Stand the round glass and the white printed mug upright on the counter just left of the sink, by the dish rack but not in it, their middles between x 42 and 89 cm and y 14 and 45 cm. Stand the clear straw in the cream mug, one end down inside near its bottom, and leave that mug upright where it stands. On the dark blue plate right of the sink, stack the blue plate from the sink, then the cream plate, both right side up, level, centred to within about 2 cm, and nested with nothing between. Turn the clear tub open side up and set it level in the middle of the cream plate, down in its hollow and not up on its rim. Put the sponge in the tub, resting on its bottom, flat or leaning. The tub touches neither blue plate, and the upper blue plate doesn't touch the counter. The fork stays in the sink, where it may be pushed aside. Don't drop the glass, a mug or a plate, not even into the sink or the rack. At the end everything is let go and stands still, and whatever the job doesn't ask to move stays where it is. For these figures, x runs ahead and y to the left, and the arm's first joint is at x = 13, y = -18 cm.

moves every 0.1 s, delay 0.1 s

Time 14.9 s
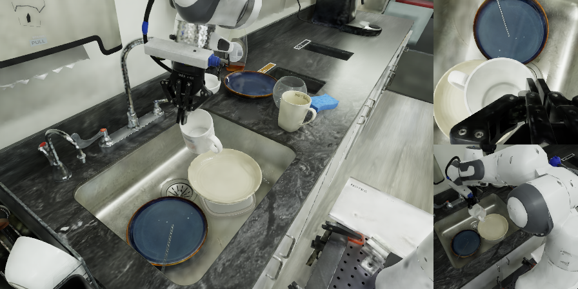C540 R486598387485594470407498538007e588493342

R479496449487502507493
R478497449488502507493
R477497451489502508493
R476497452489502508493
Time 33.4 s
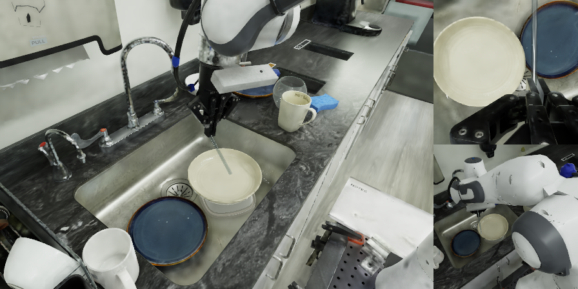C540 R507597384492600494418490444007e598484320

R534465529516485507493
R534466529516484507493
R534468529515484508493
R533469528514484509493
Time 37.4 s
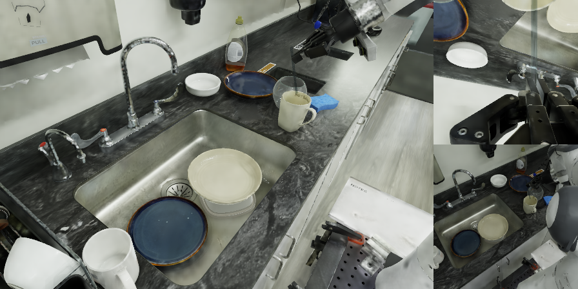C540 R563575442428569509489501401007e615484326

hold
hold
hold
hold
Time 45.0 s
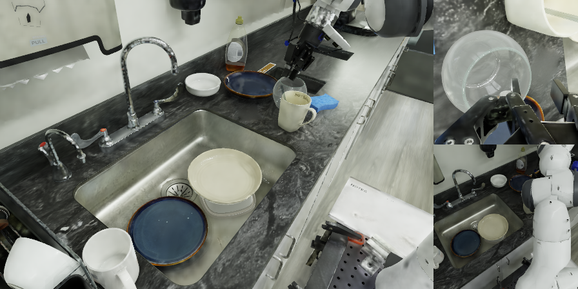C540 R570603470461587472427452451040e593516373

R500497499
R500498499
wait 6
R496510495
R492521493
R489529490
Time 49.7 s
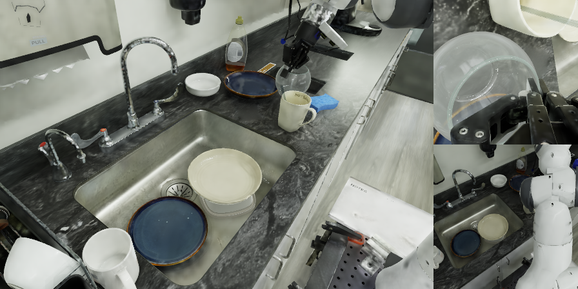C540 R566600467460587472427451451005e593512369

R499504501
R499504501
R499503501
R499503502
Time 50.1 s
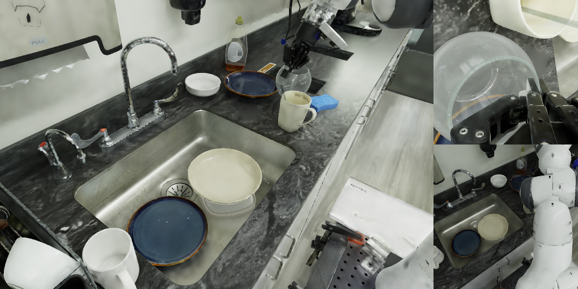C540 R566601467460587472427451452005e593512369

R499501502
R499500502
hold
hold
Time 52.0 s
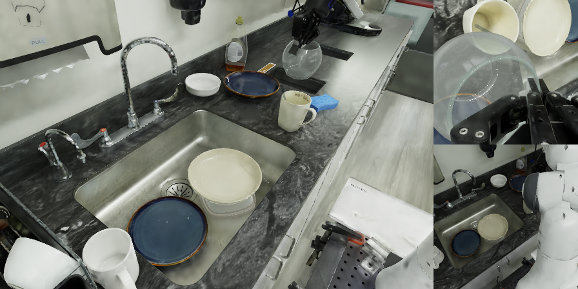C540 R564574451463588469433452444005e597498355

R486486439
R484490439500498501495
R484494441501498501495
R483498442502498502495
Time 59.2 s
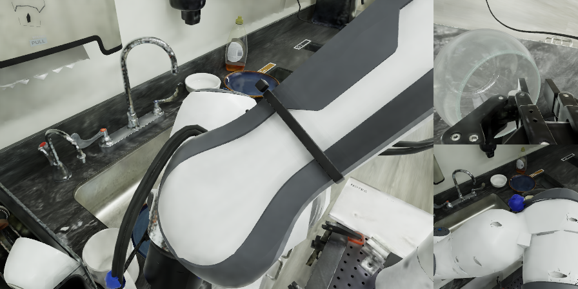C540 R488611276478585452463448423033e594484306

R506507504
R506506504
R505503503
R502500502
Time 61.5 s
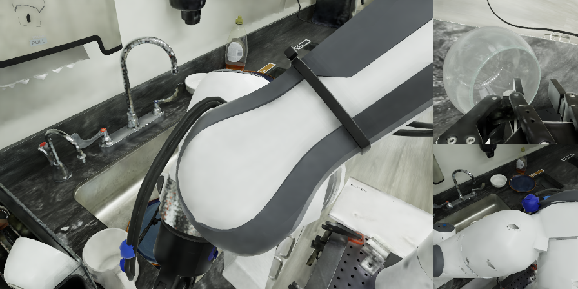C540 R490605282475585453465447423035e602483306

R521484544503496496500
R521489547504495496500
R519494549504495496500
R517496549504494496500
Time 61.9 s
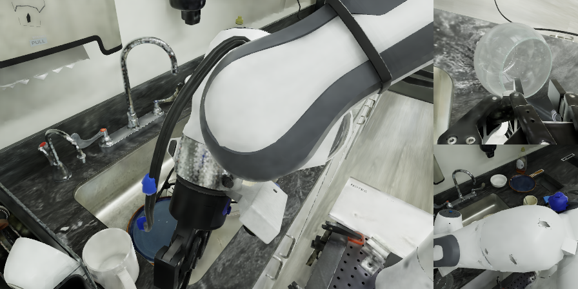C540 R495600294478586454466449421035e609482305

R513497550504493496500
R510498551505493496500
R504498551505493497500
R499498551504492497500
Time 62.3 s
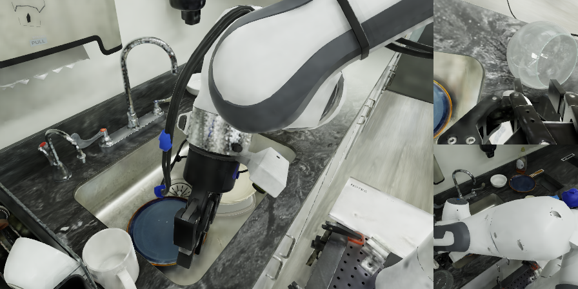C540 R499599308482588457469453417035e610482306

R494501551504492497500
R490505552503492496500
R487514551503492496500
R485520550503492496500
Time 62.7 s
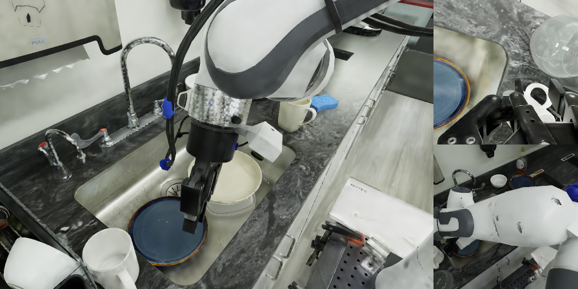C540 R499598321484590459474456414035e607483309

R484526549503492496500
R484529548503492496500
R483532547504492496500
R482533547504492496500
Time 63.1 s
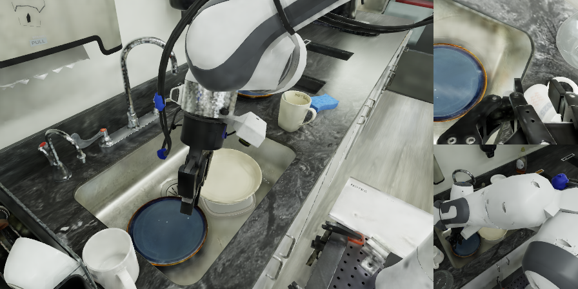C540 R496604333487591461479459411035e598484315

R481535546504492496500
R481536546504493497500
R480538547504493498500
R480540547505493498500
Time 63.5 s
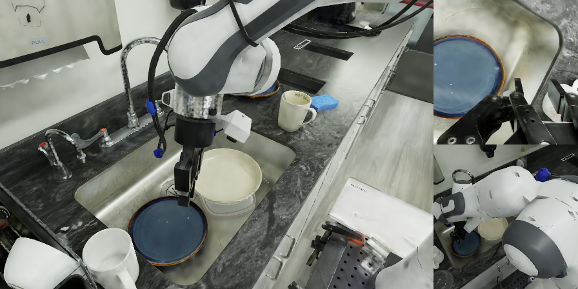C540 R493612343491592462484461409035e589487322

R480541547505493498500
R480542546505493498500
R480542545505493498500
R480543545505493499500
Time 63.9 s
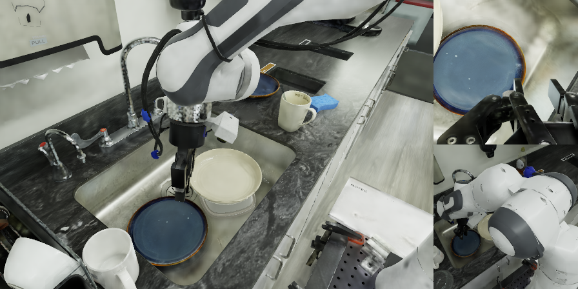C540 R490622353494594465488465407035e580492329

R481543545505493499500
R481543545505493499500
R481543545505493499500
R481543545505493499500
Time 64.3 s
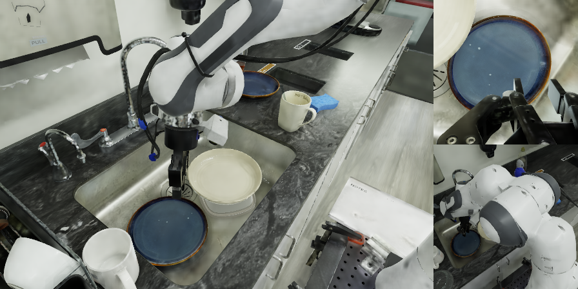C540 R487631363496595468493468406035e572498335

R481544545505493499500
R481545545504493498500
R485535535503495499500
R486534534503495499500
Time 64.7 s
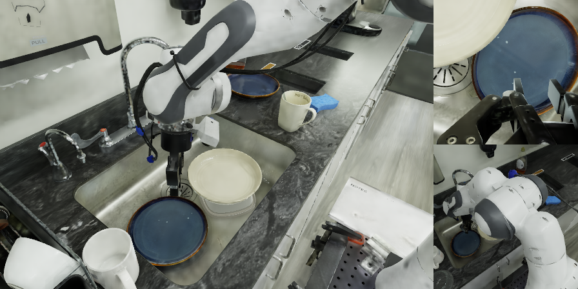C540 R483641372498596471498471404035e565505340

R487531532503495499500
R488530531504495499500
R490525525503496499500
R491524523503496499500
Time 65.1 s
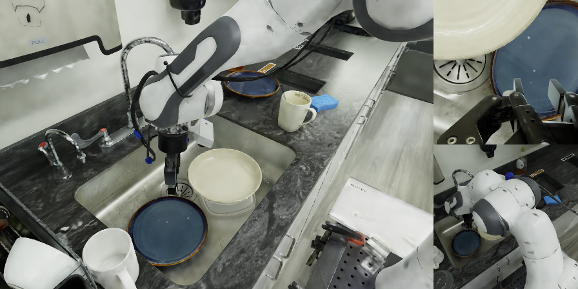C540 R481646378499596472501472404035e561511344

R492522522503497499500
R493521522503497499500
R494520521502497499500
R495520519502497499500
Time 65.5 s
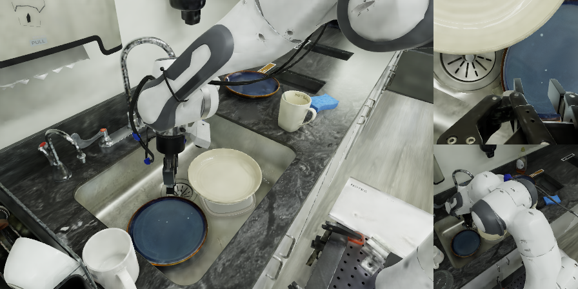C540 R479649381500596474503474404035e559514346

R495520519502497499500
R496519518502497499500
R496519518502497499500
R497517515502498499500
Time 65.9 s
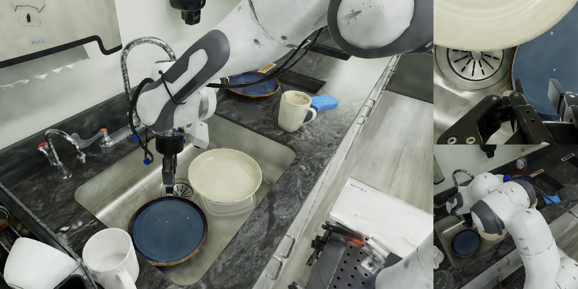C540 R478651383500597474504474403035e558516347

R498515513
R499513512
R499512511
R499511511
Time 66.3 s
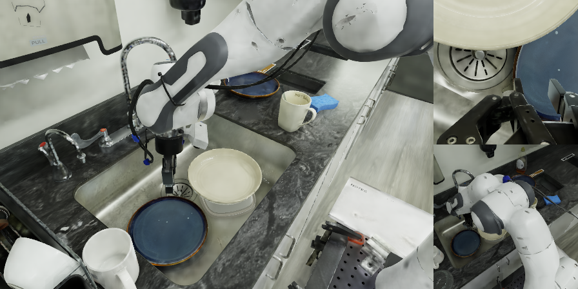C540 R478652384500597475504475403035e557518348

R499510509
R498508506
R497505502
R497501499
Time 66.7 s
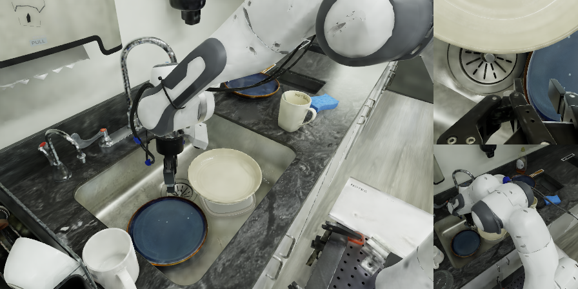C540 R478655387501597476505476403035e557520349

R498498498
R499497498
R500497499
R502498499
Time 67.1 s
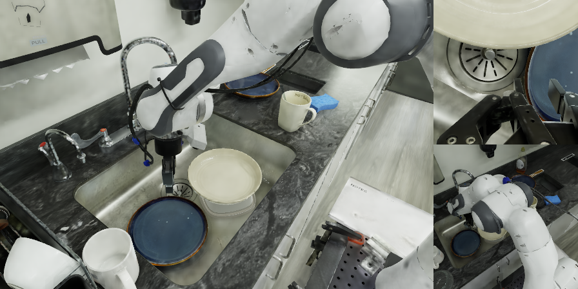C540 R477655387501597476506476403035e557520349

R502498499
R502498499
R502498499
R502498499
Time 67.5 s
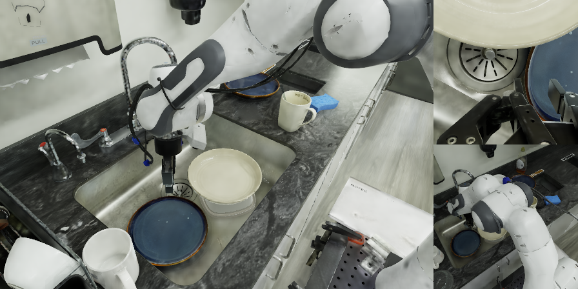C540 R477655387501597476505476403035e556521350

R502498499
R503511496
R503524492
R503534491
R503541491
R502535494
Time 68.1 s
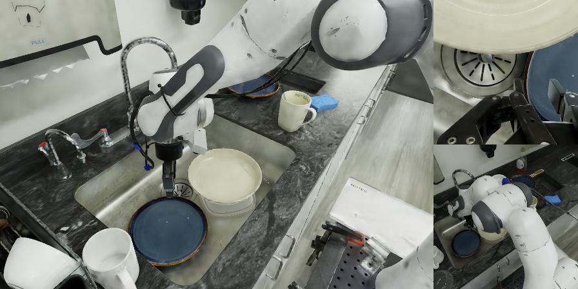C540 R478661385501597476505476403035e556522350

R501526496
R499517498
R498511500
R498508501
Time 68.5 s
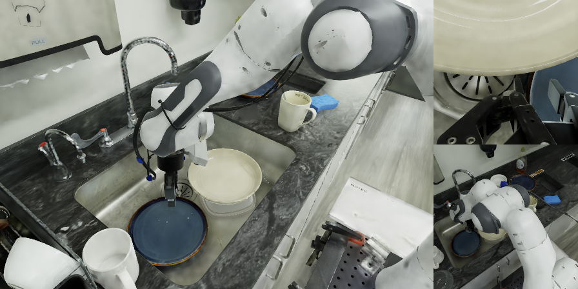C540 R479666383501597476505476403035e554525351

R498507501
R498507501
R499507501
R499506501
R498505501
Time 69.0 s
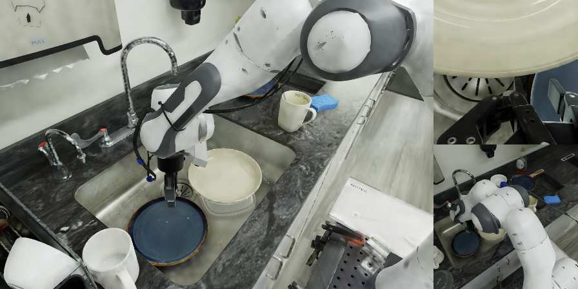C540 R479668383501597476505476403035e554526351

R498503501500499499465
R498501501500499499465
R499501501500499499469
R502503500500499499477
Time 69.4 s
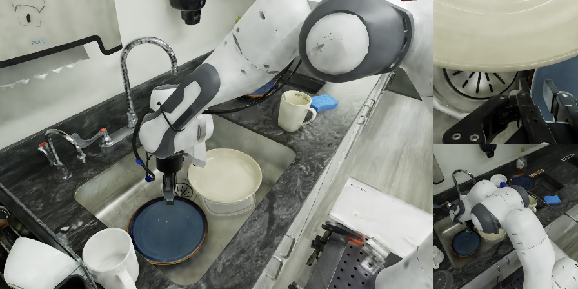C540 R478667384501597476505476403022e554526351

R503504500500499499478
R503504500500499499478
R503504500500499499478
R503504500
R503504500
R503504500
R503504500
R503498497
R503492495
R504484491
R504477487
R505469483
R506463479
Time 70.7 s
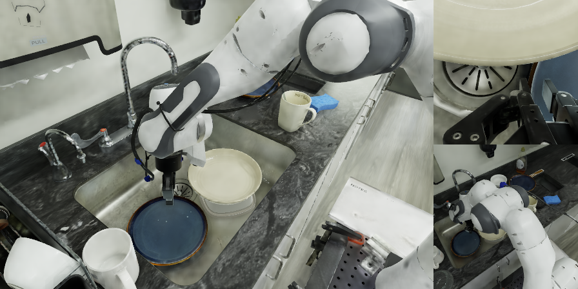C540 R477666383501597476506476403020e554525350

R508455479499501498480
R510451480499501498481
R511446483500501499484
R512444487500501499486
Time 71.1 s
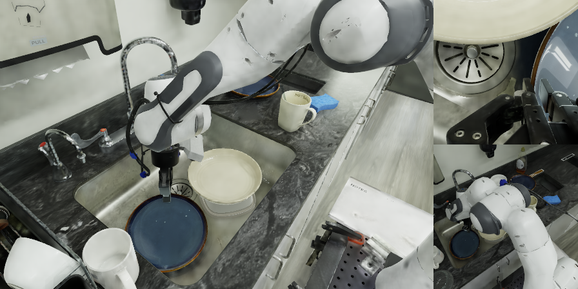C540 R476657380501597476506476403012e556520348

R512442489500501499488
R512441491500501499490
R511454493500501499493
R511466493500501499494
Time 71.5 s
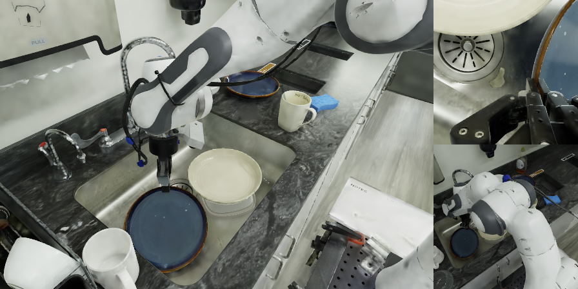C540 R476645379501597477506477403006e559514345

R511476491499501499494
R511480491499501499494
R509480492
R508478493
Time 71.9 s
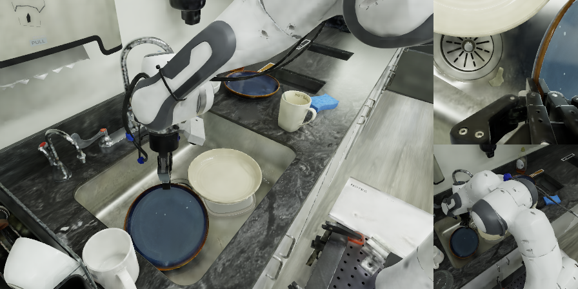C540 R477645379502597477506476403006e561512344

R506478494
R504480496
R501485497
R500493498
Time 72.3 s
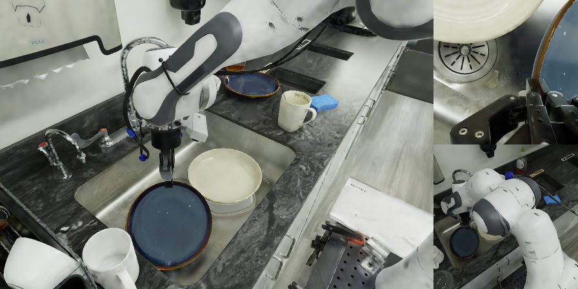C540 R479639377503597476505476403006e563509343

hold
R498504499
R497505500
R496504501
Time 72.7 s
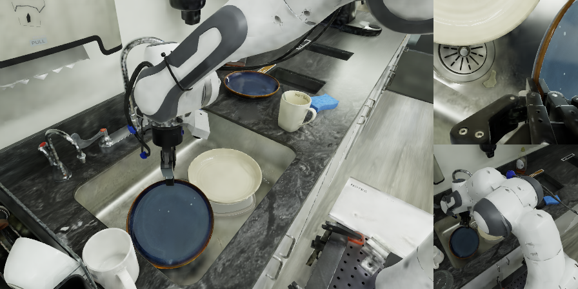C540 R480639377503597476505476403006e564508342

R495503501
R495503501
R495503501
R494503502
R494502502
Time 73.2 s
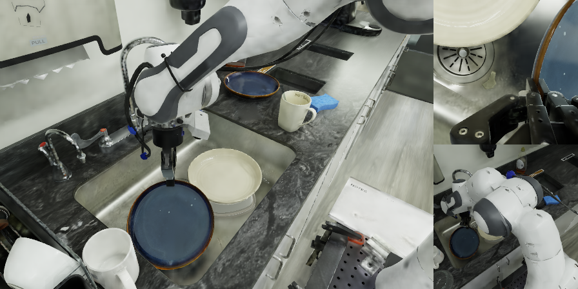C540 R480639376503597476505476403006e563508342

R494501503
R495500502
R496500502
R498500501
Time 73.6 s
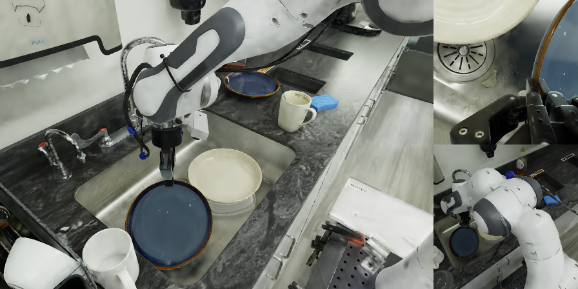C540 R479639377502597476505476403006e563508343

hold
hold
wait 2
R508492509499505501494
R516484519497510501494
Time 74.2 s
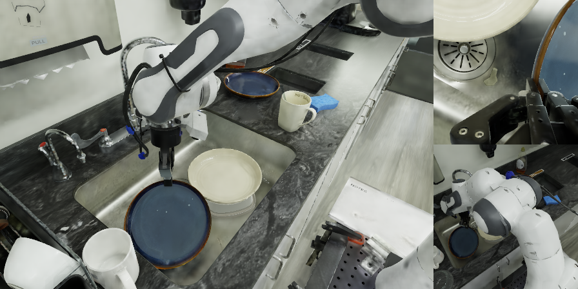C540 R479639377502597476504476403006e564508343

R523477528497514502494
R529471532497517501494
R534467530496518501494
R537466525496518500494
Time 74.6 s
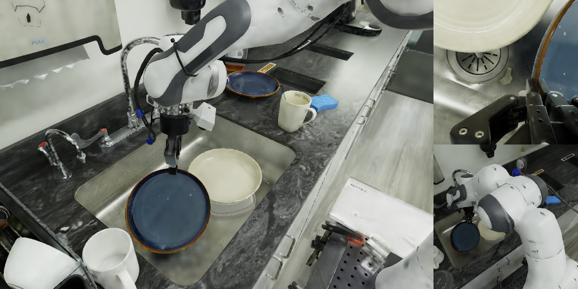C540 R482635389494596473491473404006e568507346

R538465521495518499494
R538466519495518498494
R538466518495518498494
R538467519495519499494
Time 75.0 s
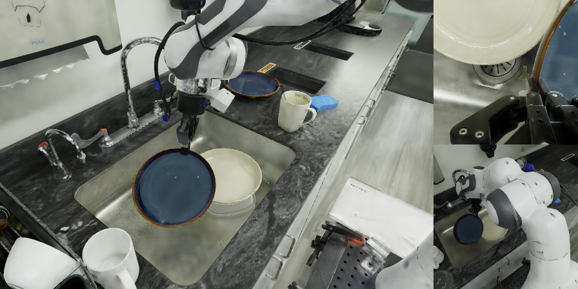C540 R490626399487595472475469408006e574503347

R537468519494519499494
R537468519494519499494
R537468519494519499494
R536469519494519499494
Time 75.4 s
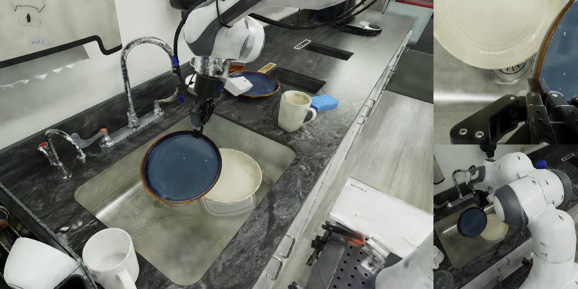C540 R498619409480594471459466416006e580500348

R536470519494519500494
R535471519494519500494
R535472520494519500494
R535473520494520500494
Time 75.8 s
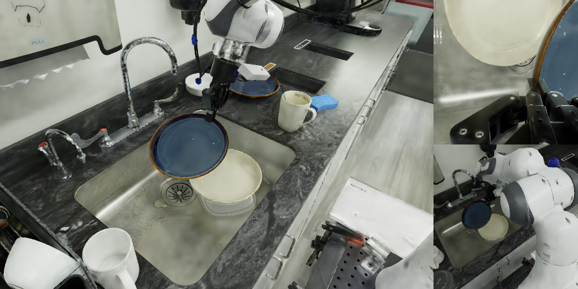C540 R506612419473592472445462426006e584498348

R534474521494520501494
R533475522494520501494
R533476523494520502494
R533477524494519502494
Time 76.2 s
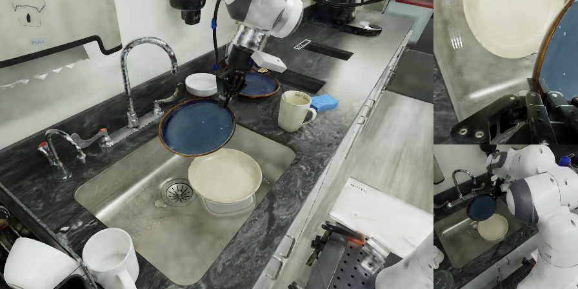C540 R515606429466591476433458439006e589496348

R532479525494519502494
R531480527494519502494
R530481528495520502494
R530482529495520503494
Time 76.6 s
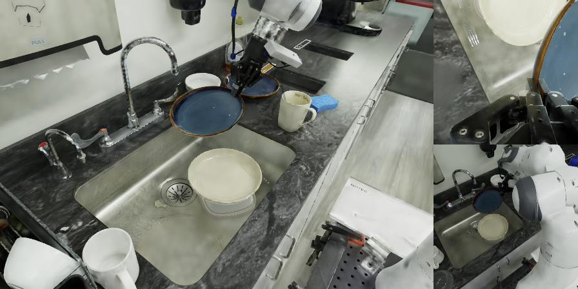C540 R525603439459589480424455453006e592496350

R529485530495519503494
R529487531495519503494
R529490533495519503494
R528493534496519504494
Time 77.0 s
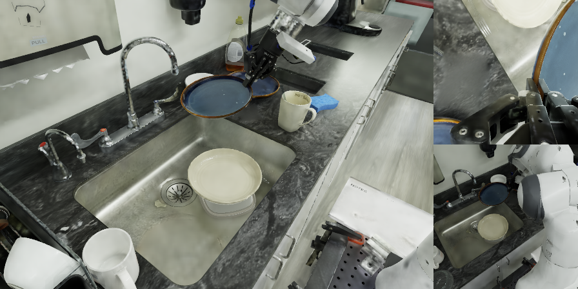C540 R534599449453587486419451469006e595496351

R528497536496520504494
R527500538497520503494
R527504540497520503494
R527505541498520503494
